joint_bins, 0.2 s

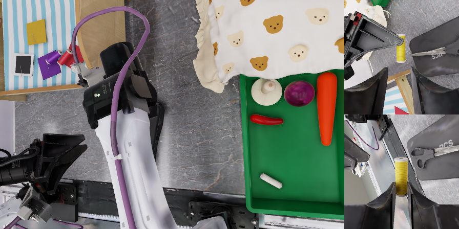R joints 21 107 96 -78 -54 -18, 247 -64 212, -29 76 -57, 52 -38 -77, 18. L joints -46 74 68 -34 29 77, 224 -1 257, 11 -82 -56, -65 37 -67, 35. Camera 301 -349 675, -1 29 -96, 1 -96 -29

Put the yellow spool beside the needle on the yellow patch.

128 127 127 129 129 129 10 128 128 128 128 128 128 108
